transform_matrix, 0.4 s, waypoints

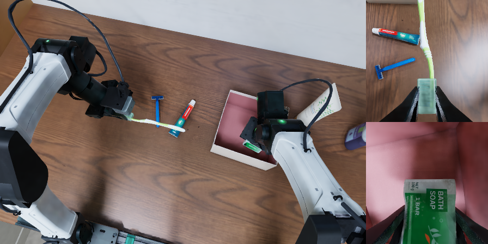R 395 -181 60, 28 -7 -96, -30 -96 -1, 54. L 336 210 148, -6 -57 -82, -100 7 2, 20. Camera 141 -9 760, 33 8 -94, 24 -97 0
right matrix: 0.915 -0.296 0.276 0.395 -0.288 -0.955 -0.071 -0.181 0.284 -0.015 -0.959 0.060; gripper: 0.054
left matrix: -0.042 -0.998 -0.056 0.336 -0.822 0.066 -0.565 0.210 0.568 0.022 -0.823 0.148; gripper: 0.020

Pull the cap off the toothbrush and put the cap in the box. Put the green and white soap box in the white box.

right matrix: 0.925 -0.306 0.223 0.389 -0.295 -0.952 -0.080 -0.180 0.237 0.008 -0.971 0.040; gripper: 0.047
left matrix: -0.062 -0.997 -0.047 0.338 -0.817 0.078 -0.572 0.209 0.574 0.003 -0.819 0.152; gripper: 0.014
